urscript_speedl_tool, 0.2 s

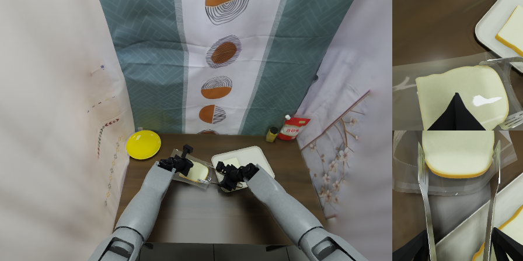R 137 952 388, -53 82 21, 39 2 92, 68. L -24 920 458, 51 73 46, 77 -15 -62, 0. Base. Camera 1003, 0 81 59, 100 -1 0

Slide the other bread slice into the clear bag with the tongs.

speedl(in_tool([0.069, 0.000, 0.045, 0.01, 0.03, -0.01]), a=5) # right
rq_move(100) # right
speedl(in_tool([0.000, 0.000, 0.000, 0.00, 0.00, 0.00]), a=5) # left
rq_move(255) # left
set_base([0.000, 0.000, 0.00])
